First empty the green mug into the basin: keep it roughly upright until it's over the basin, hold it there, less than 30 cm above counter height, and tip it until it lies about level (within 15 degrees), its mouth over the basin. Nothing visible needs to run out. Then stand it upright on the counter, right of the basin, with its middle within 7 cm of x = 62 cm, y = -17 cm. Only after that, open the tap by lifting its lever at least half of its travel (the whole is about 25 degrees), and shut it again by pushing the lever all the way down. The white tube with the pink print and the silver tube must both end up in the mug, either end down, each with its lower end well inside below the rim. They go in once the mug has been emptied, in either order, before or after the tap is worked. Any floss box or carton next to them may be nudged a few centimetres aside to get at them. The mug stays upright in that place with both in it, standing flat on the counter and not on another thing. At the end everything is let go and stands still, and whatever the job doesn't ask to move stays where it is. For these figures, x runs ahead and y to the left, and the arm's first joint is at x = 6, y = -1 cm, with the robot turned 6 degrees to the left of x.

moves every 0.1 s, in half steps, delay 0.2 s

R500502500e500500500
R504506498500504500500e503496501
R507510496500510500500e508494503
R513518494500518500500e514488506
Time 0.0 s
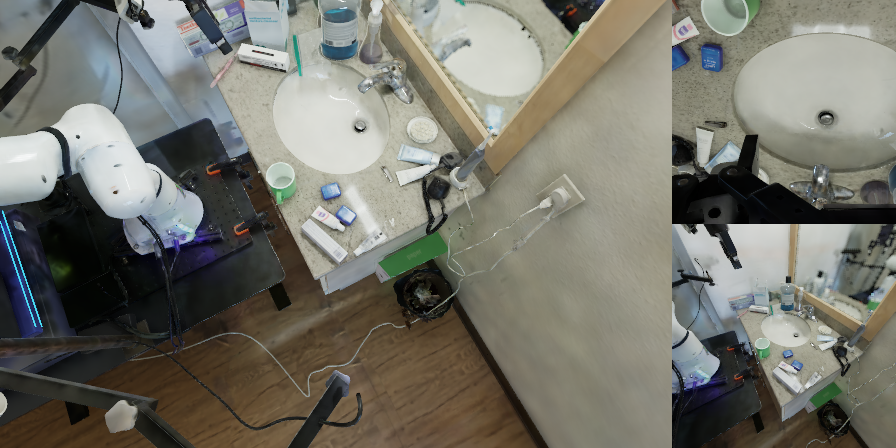C572 R445647393530595493457520588088e343598311

R521526492500524500500e520482508
R529532490499530498500e528478511
R534540488499536498500e534472514
R539546488498542496500e542468517
R540552487498546496500e547466519
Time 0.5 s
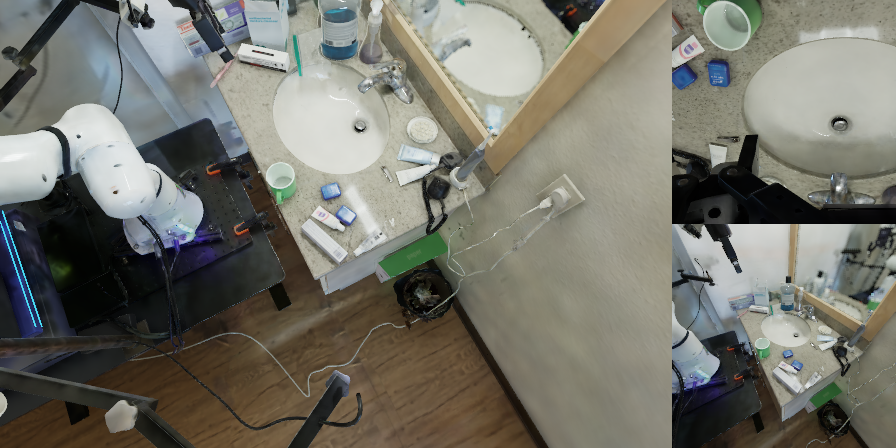C572 R447651392528595489468520593088e345596312

R542556486497550495500e553464521
R542562486496552493500e555464522
R541566484498554492500e560464522
R539572483497556490500e563464523
R536576482496556488500e565466523
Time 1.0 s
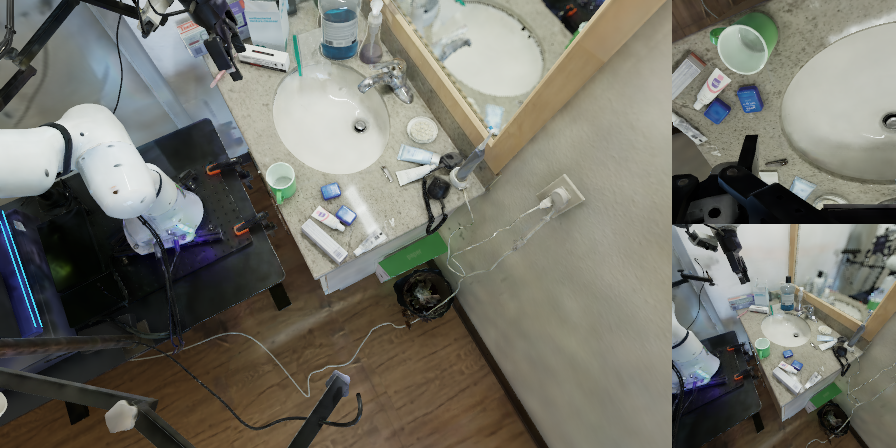C572 R452661388526594479498523597088e351591316

R535578480496556487500e567466527
R532580480495558485500e568468529
R530582479496558482500e569470531
R527584478495556480500e570472532
R524584477495554480500e571474534
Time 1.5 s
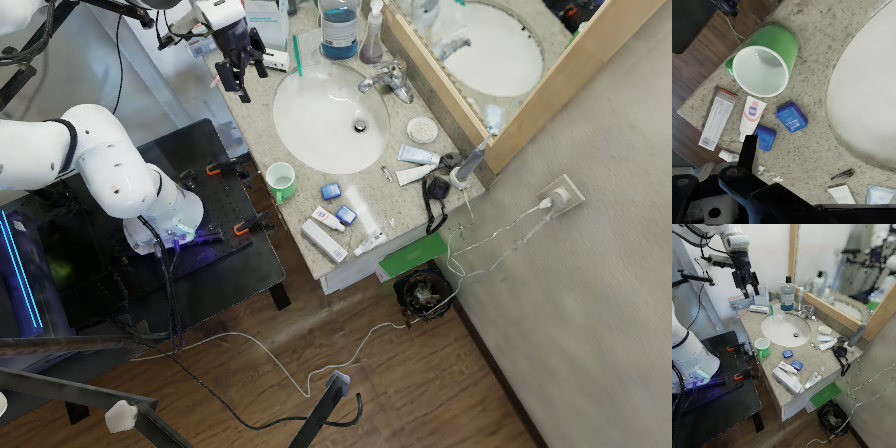C572 R458675383522592467534524591088e361586321

R520584477496554478500e571478534
R517582476496552478500e569480535
R514580475495550476500e569482535
R512578474495546476500e567486536
R508576476495544476500e565488537
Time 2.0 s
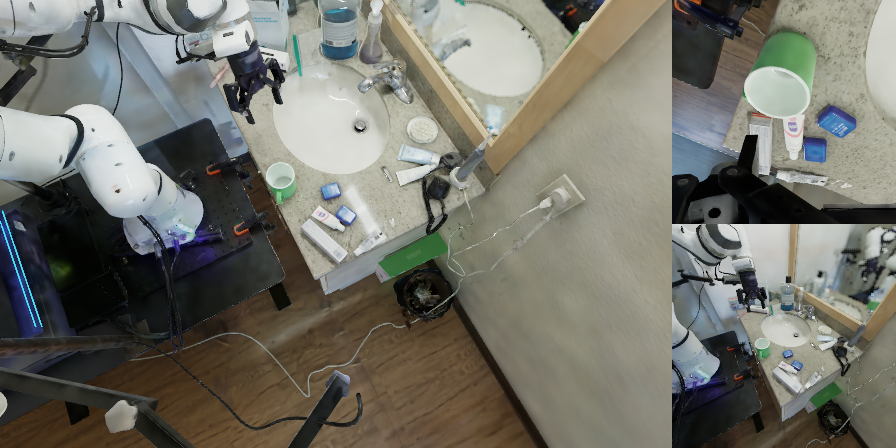C572 R461690377520587456566521572088e372582327

R506574477497542477500e562490536
R505570478497538477500e557494534
R503564479497534477500e554496533
R501560479496532479500e551496531
R500554482497528481500e547498528
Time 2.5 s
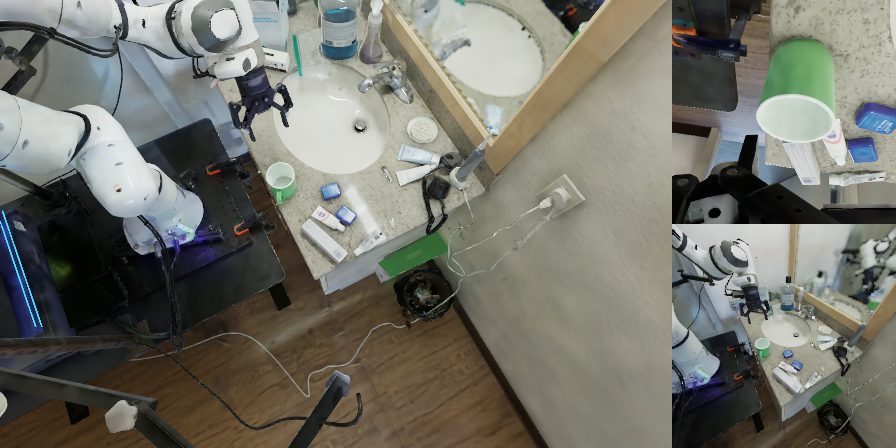C572 R461703371519583447586513550088e382580333

R501548484497524481500e542500526
R502542486498520483500e535500521
R501536488500516487500e529500517
R501528493501512488500e521500512
R503518496500508491500e515500508
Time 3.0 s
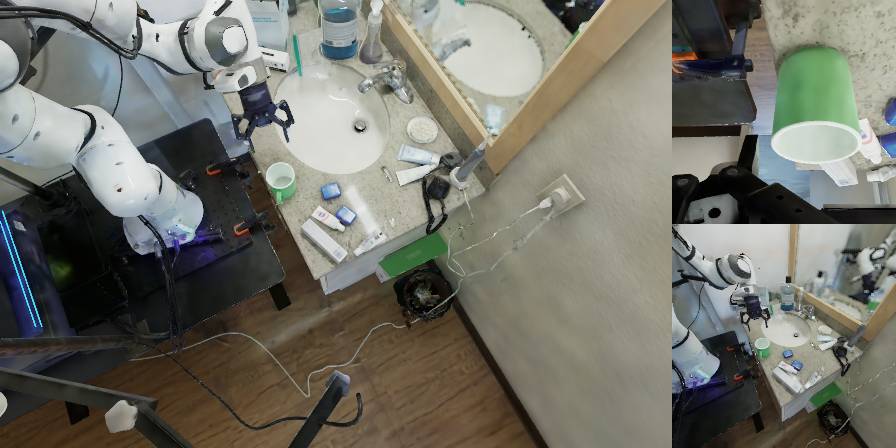C572 R460712367518579442594504535088e389580338

R504512498502504495500e511500504
R505506502
R507504501
R507504501
R505504502
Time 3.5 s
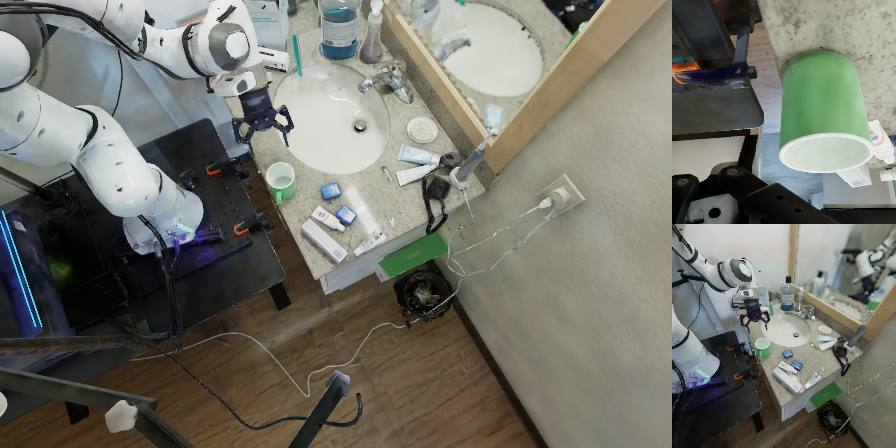C572 R459714366517579441595502530088e391580339

R505504502
hold
hold
hold
hold
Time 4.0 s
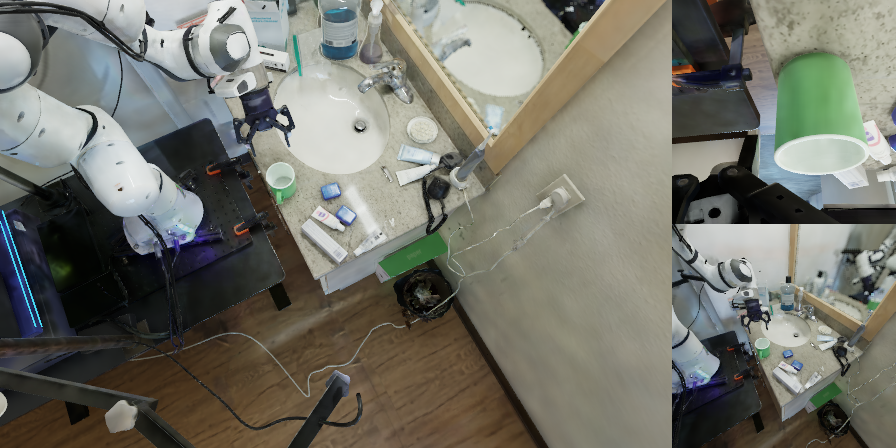C572 R460715367518579441595500531088e391580339

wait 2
R504508489
R507518479
R509526469
R512532461
R514532460
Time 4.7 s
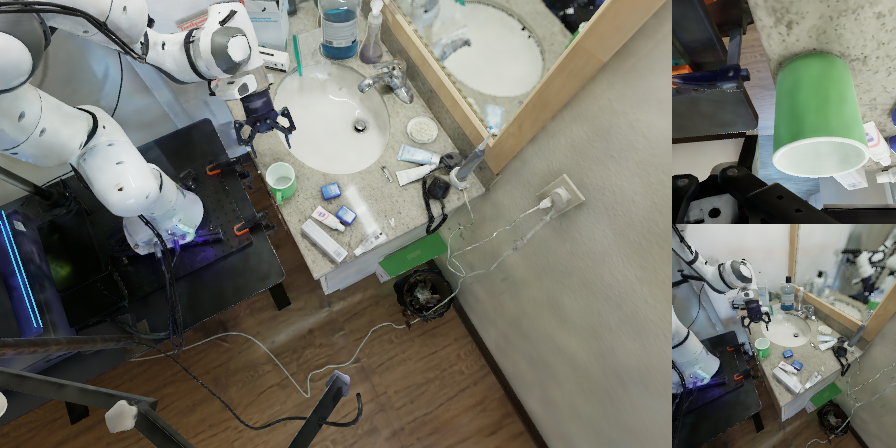C572 R461716365519579441595500531088e392580339

R514530462
R514526464
R513524467
R511522468
R512520470
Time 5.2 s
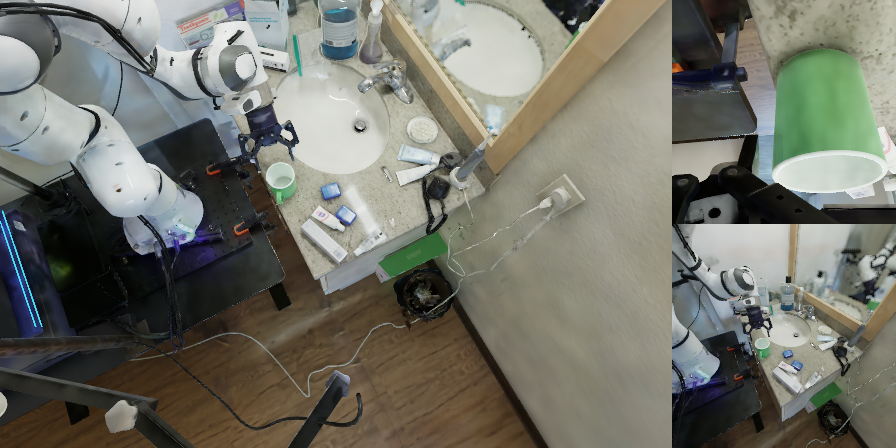C572 R463721359519579441595500531088e395580340

R512520470
R512518470
R511518472
R509516473
R506510481
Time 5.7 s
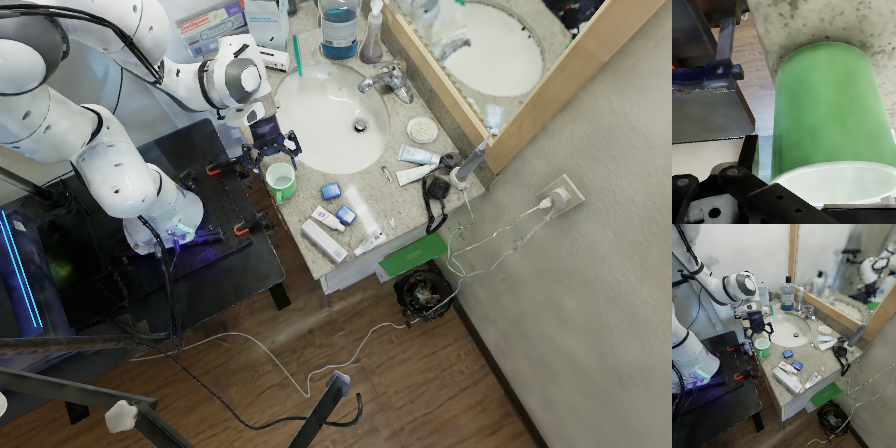C572 R464725354519579441595500531088e398580341

R505506488
R504502494
R504500496
R504500494499502498460
R504500494499502498460
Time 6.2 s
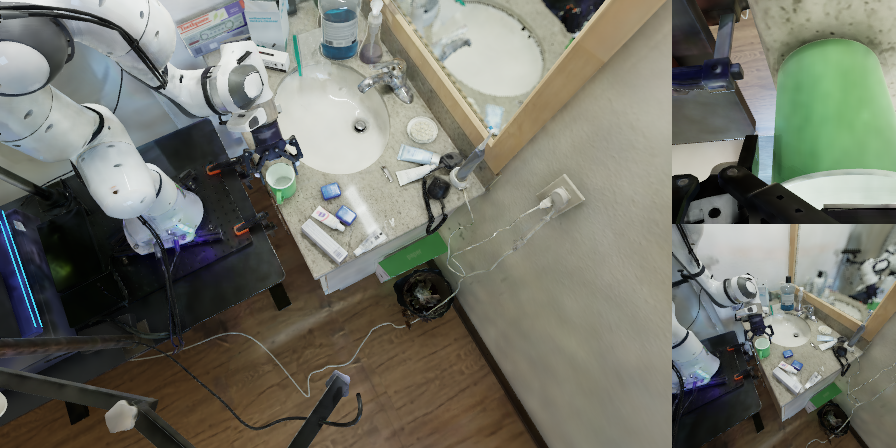C572 R465727352519579441595501531088e399581341

R504500496500500500460
R501500497500500500460
R500500500500500500460
R500500500500500500460
R501480502
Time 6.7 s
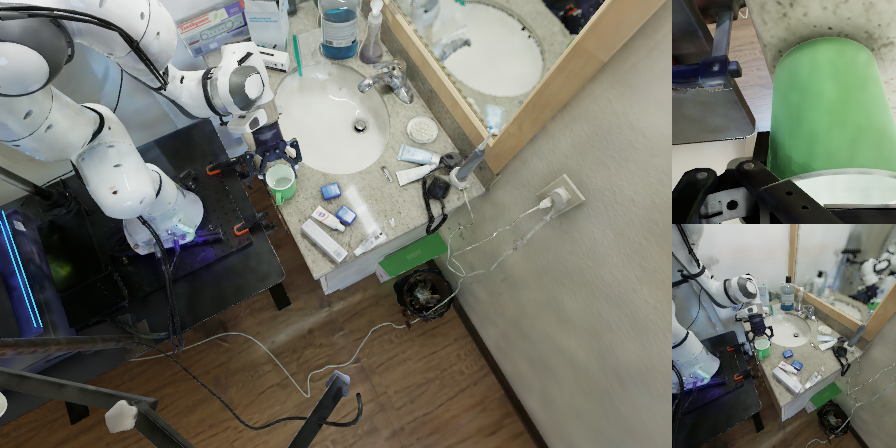C572 R465727351519579441595500530075e399581341

R502460504
R515440513
R529420522
R548424534
R561438546
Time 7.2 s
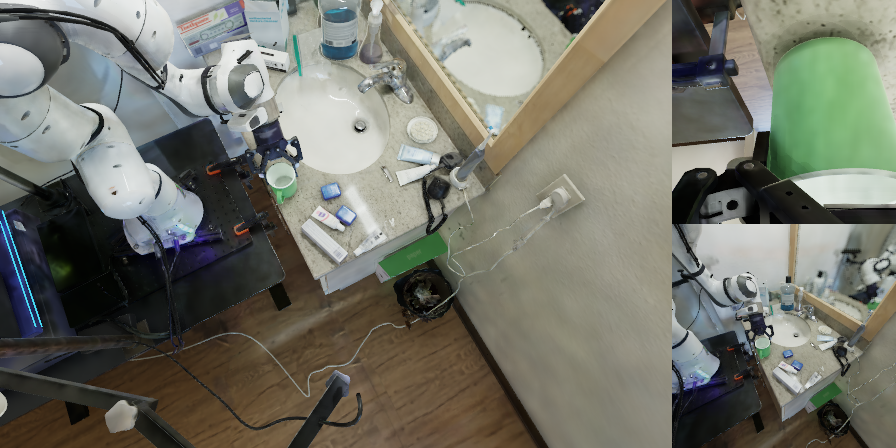C572 R467725352519579442595499530075e398580340

R566458552
R570476555496500504490
R571488558495502507490
R572494560493502508490
R576496563493502508490
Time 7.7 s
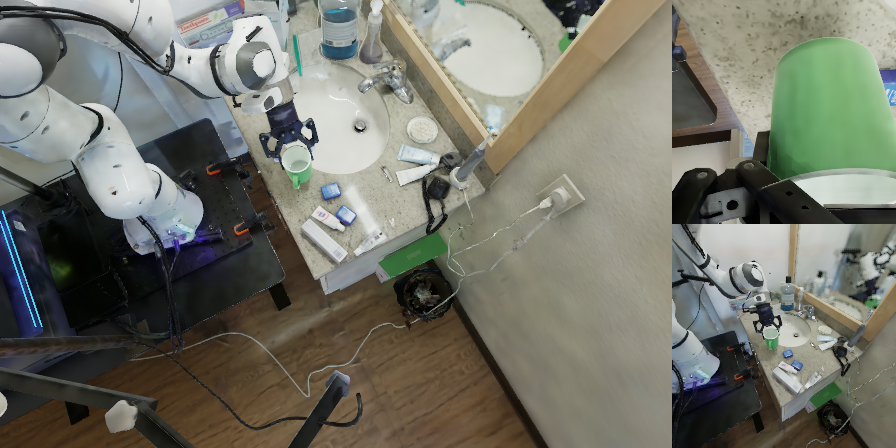C572 R479716360522580444595495531075e399581341

R577496565493502508490
R577494565493502508490
R575492566494502510490
R575492566494502510490
R575492566495502507490
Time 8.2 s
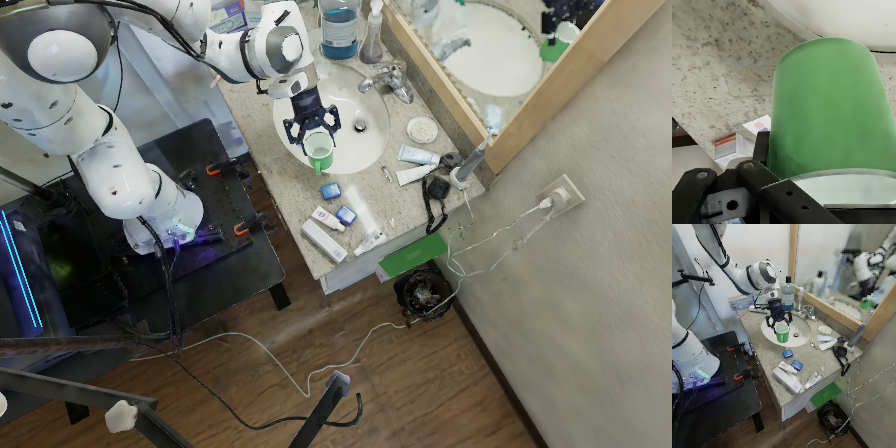C572 R493716370522579444595496532075e411584348

R566492566505502511490
R555492566516502514490
R532490556529502519490
R516490546539500521490
R500490536546498522490
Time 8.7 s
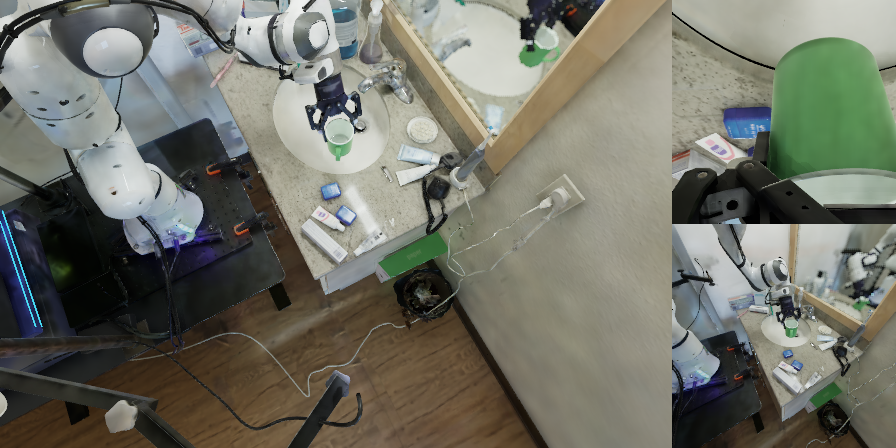C572 R506717381519583447595497531075e420588354

R491486531550498520490
R481480529552498519490
R474476529554496518490
R469476529553496516490
R469476529553496516490
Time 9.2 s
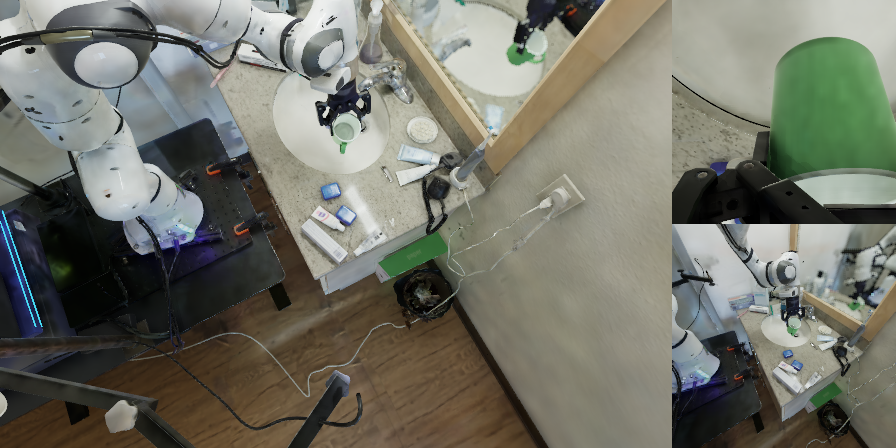C572 R509718387508596474596500529075e421588350

R468478529553496516490
R470478530553494516490
R471480532554494514490
R474480533554494514490
R473480536554496514490
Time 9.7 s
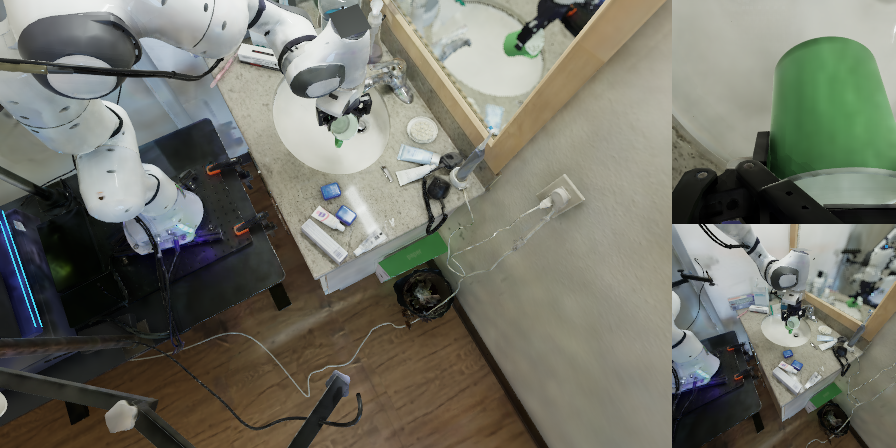C572 R506717391497600507596501528075e419586345

R474478537554496514490
R476478532539494512490
R475480535539494512490
R475480539543494514490
R477482540538494513490
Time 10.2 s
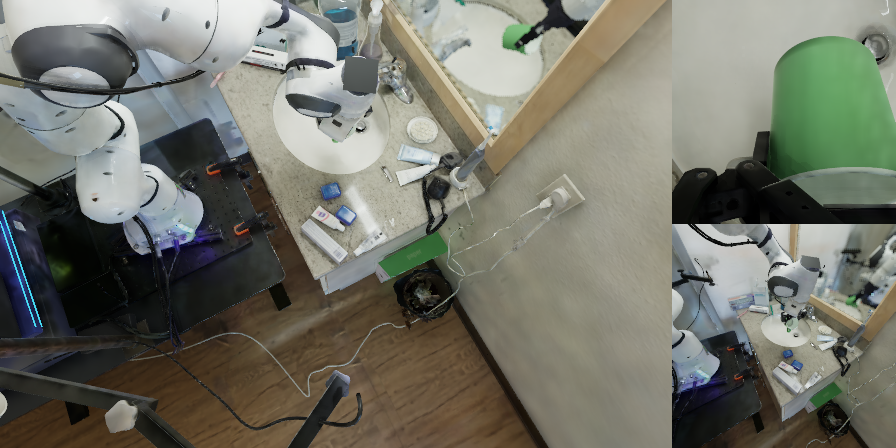C572 R505717393490593536596500528075e420586343

R479482539540494514490
R484480544546494515490
R486478545542494513490
R497480539530494507490
R500480536520494504490
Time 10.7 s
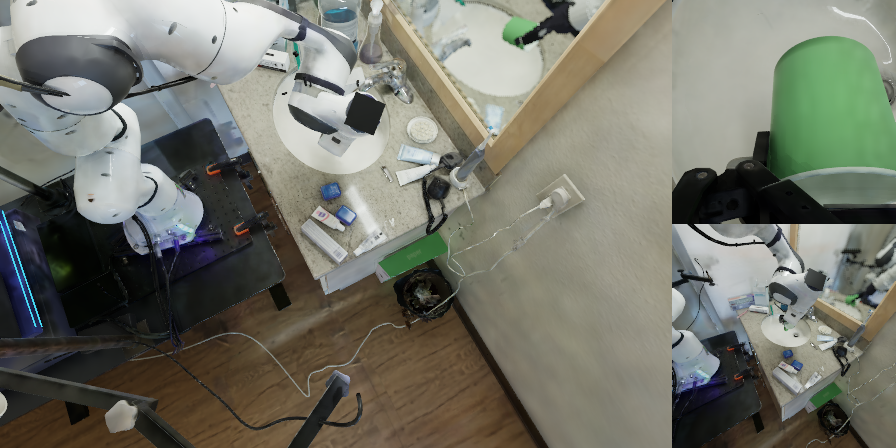C572 R501717395484583554596501528075e422587341

R499476538514494502490
R496474538513494503490
R497474535513494503490
R499480525510496502490
R501488515505498502490
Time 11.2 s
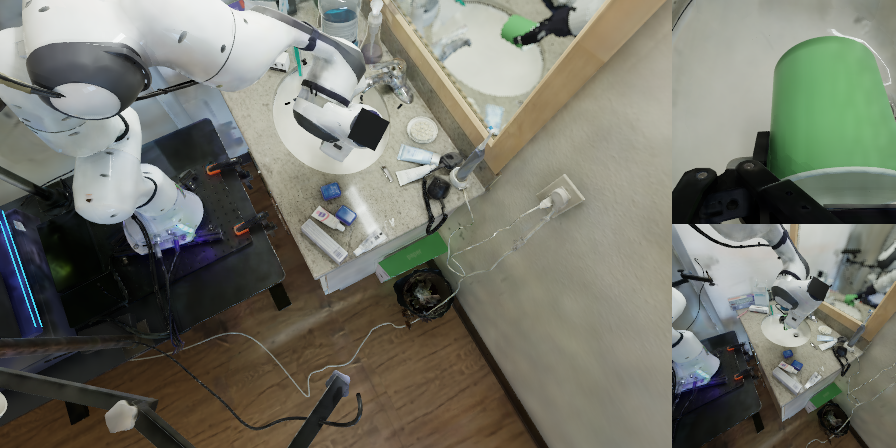C572 R501716397481578560596500529075e424588340

R499496507
hold
hold
hold
R496500506513500505490
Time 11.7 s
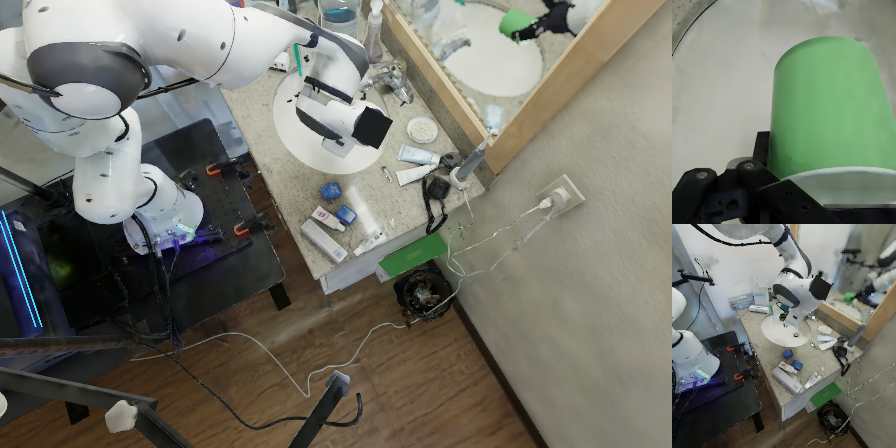C572 R501714400480576562595500531075e424588340

R495498512529500508490
R497500508529500508490
R503504496518500505490
R507504492508500503490
R504500496
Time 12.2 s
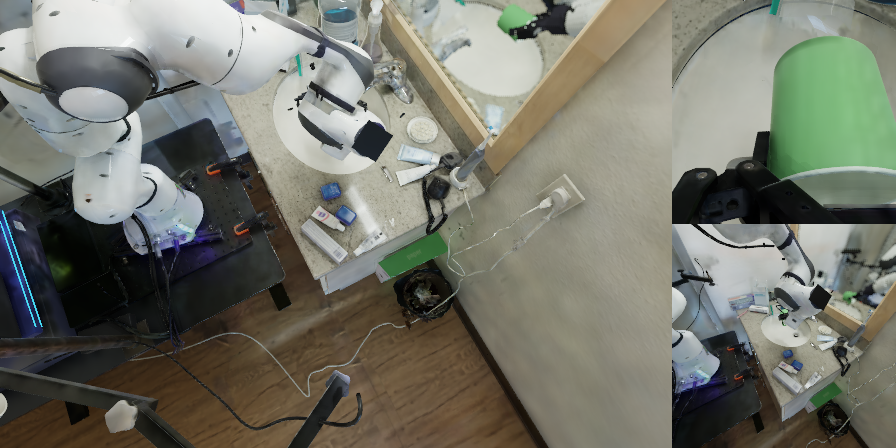C572 R499714402477568570595500531075e426589340

R503496496
R502496495
R500496496
R499498494
R499498494
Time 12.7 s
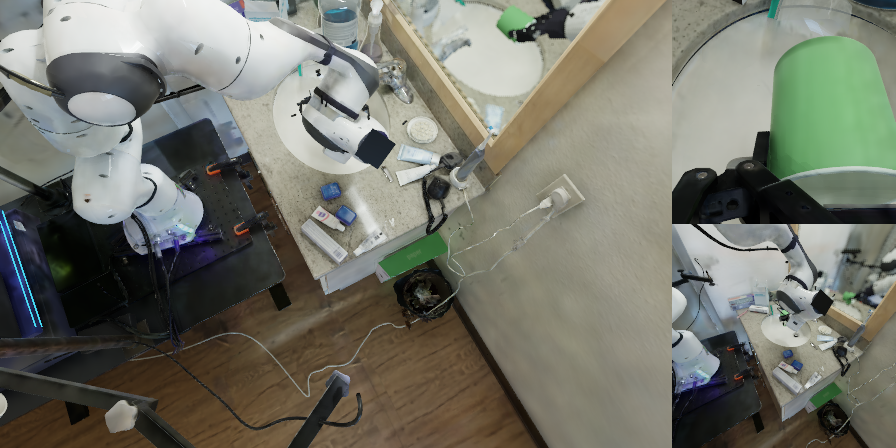C572 R500714402477566572595500531075e428590339

R498500496
hold
hold
hold
R503500492489500496490
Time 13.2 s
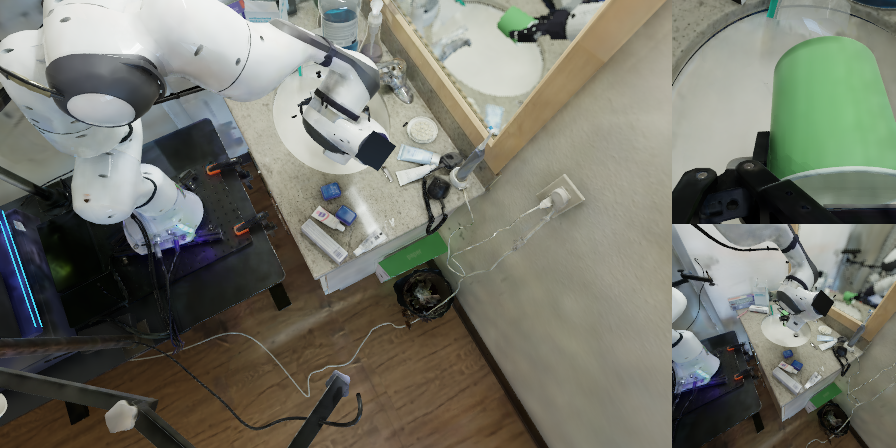C572 R500714402477566572595500531075e428590339

R506502486477500494490
R514502475462500487490
R521500470449502483490
R522496471444504481490
R521494470441504480490
R519496466440504478490
R517498462442504477490
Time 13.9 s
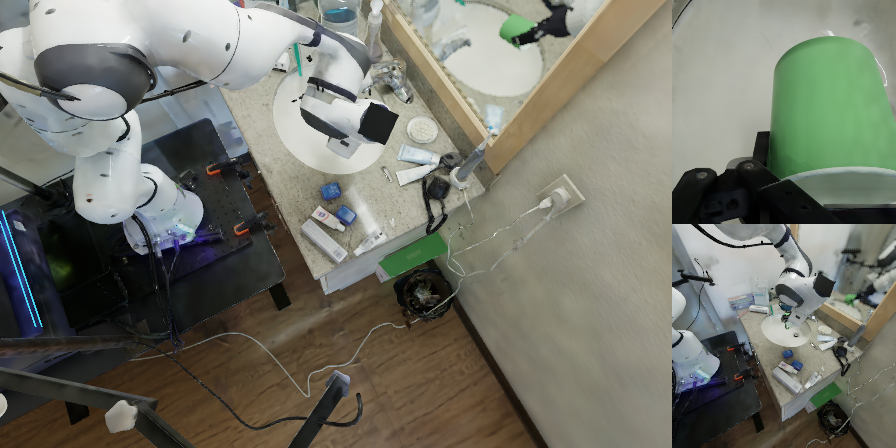C572 R504715397480581555595501533075e425588341

R519498462442506477490
R521498461444506477490
R523496462446504476490
R525496461446504476490
R530496456447504475490
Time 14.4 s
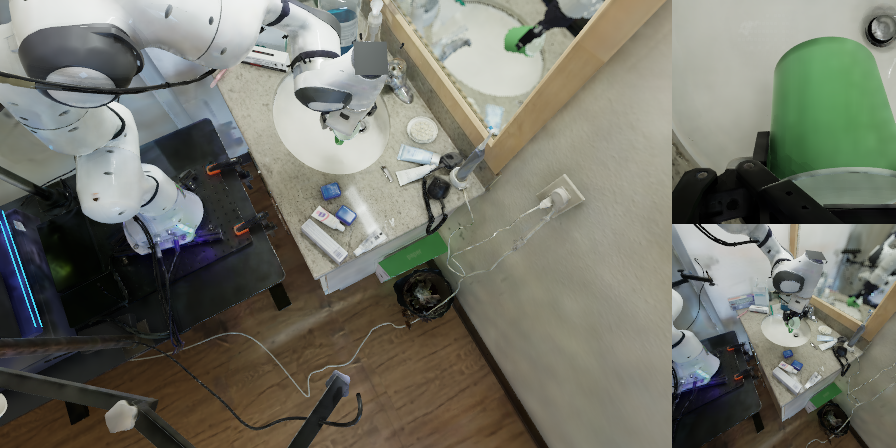C572 R507716390489597522595503532075e420586343

R537496453449502474490
R547496446449502474490
R554498438450502476490
R558502433451502477490
R562508431452500479490
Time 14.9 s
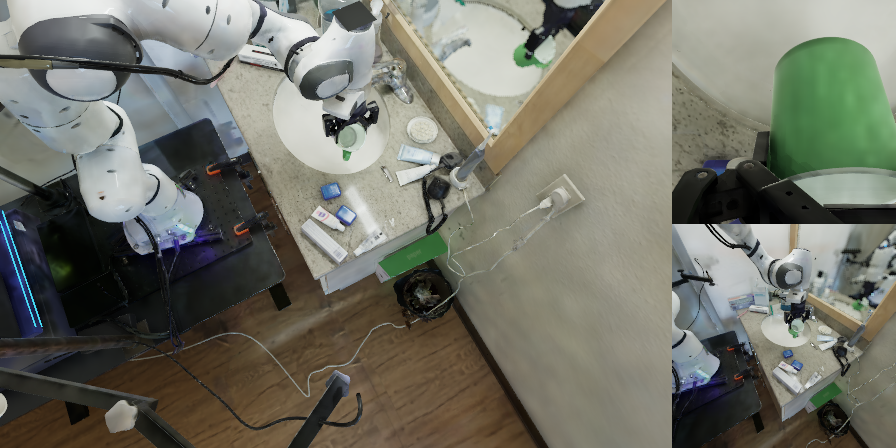C572 R512716378502599487595502531075e420587345

R563512433453500481490
R563512438454500483490
R550510462466500486490
R547512472469498486490
R540512478473498486490
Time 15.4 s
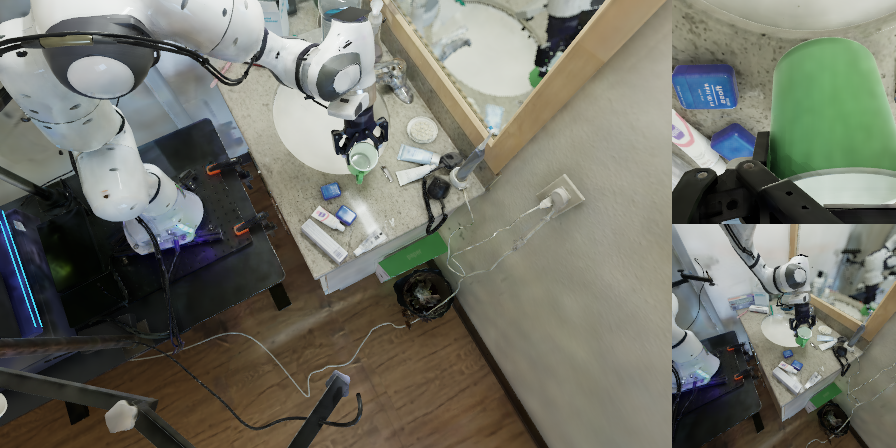C572 R520717362512590458595502530075e424589348

R536510482477498489490
R531518491482498491490
R528520497485498492490
R524522504488496493490
R521522507490496494490
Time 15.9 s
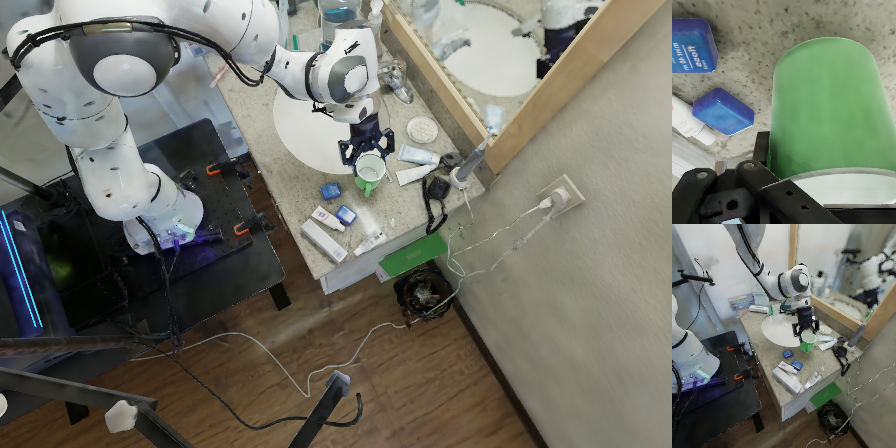C572 R525720355515582445596502529075e429592351

R520516513493496495490
R516514514495496494490
R515514517496496493490
R513516518497496495490
R513516518497496495490
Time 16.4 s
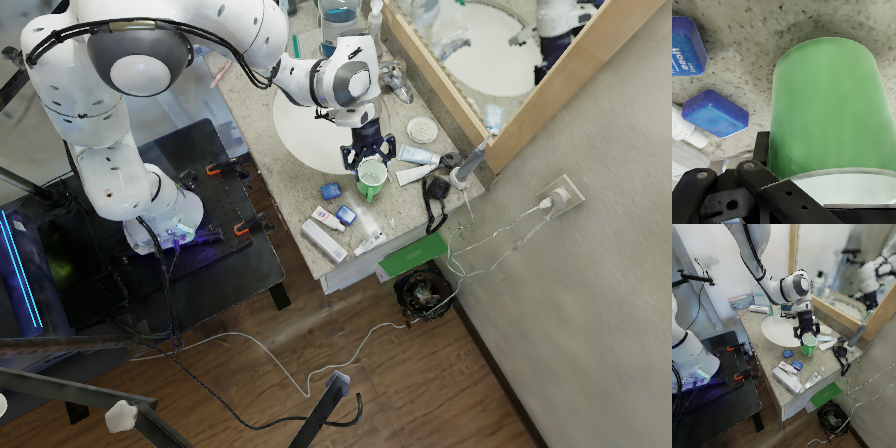C572 R526723353516580442596502529075e432594353

R513512518497496495490
R514508520499496494490
R514506520499494494490
R514502520500494496490
R514502520500494496490
